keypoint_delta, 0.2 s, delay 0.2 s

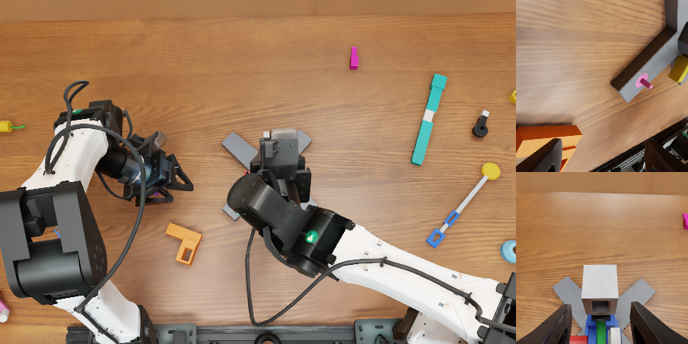R 30 708 287, -8 50 86, 100 1 9, 40. L -155 823 255, 62 77 -14, 77 -58 25, 55. Camera 913, 0 94 34, 100 0 0

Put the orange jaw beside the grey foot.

R500500500495500499504500500 L491501481485523526487499472
